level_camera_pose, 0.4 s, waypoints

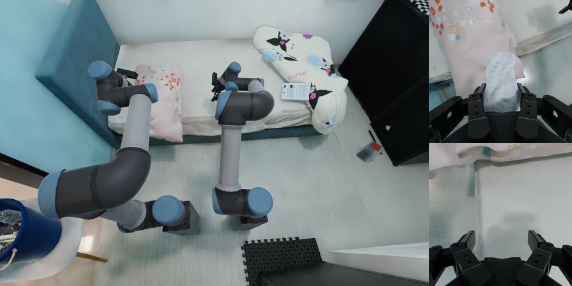R -27 1075 935, -49 87 1, 3 0 100, 77. L -402 785 664, 12 94 31, 95 -2 -31, 42. Camera 1231, -1 89 46, 100 1 0
R493769484451587501503500600077 L399696416512594531595498469042

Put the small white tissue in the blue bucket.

R493769484451587501503501600077 L384682398500595531600499502002
